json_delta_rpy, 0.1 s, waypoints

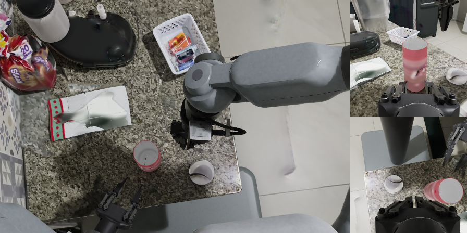R 291 -15 169, -22 14 -96, 16 98 11, 8. L 226 124 96, 72 -48 -50, -56 -83 -1, 39. Camera 127 31 1350, 20 -3 -98, -13 -99 0

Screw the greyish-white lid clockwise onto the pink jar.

{"right": {"position": {"x": 1.2, "y": -26.3, "z": -41.1}, "rotation": {"roll": -2.6, "pitch": 5.4, "yaw": 0.4}}, "left": {"position": {"x": -0.2, "y": -0.9, "z": 0.1}, "rotation": {"roll": -0.1, "pitch": 0.0, "yaw": -0.1}}}
